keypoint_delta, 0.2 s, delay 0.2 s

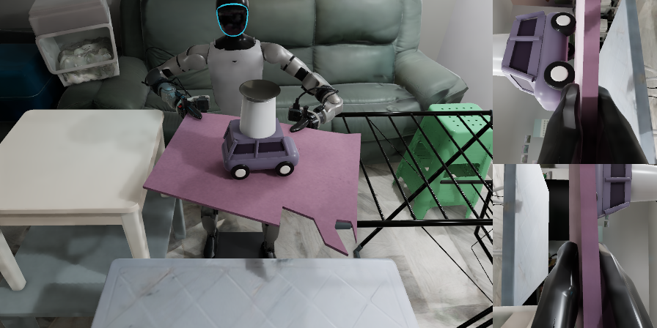R -144 695 1087, 60 -3 -80, -2 -100 2, 9. L 156 698 1028, -73 -1 -69, -2 100 0, 8. Camera 1651, 1 63 78, 100 -1 0

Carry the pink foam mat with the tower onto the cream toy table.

R469497537479490486480509486 L460500494485491518485507518
